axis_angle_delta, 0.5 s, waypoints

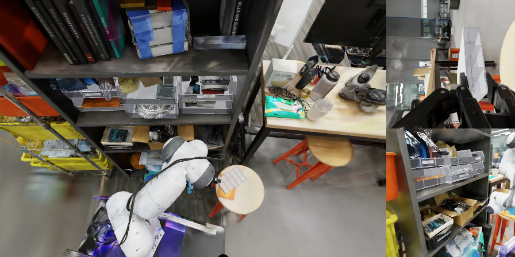R 339 -320 -122, 2 -100 -9, -4 9 -100, 26. Camera 13 -248 1055, 48 12 -87, 25 -97 0

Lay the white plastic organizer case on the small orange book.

position: 0.0 0.8 -10.1; rotation: -0.89 -0.39 0.24 5.7; gripper: 0.0
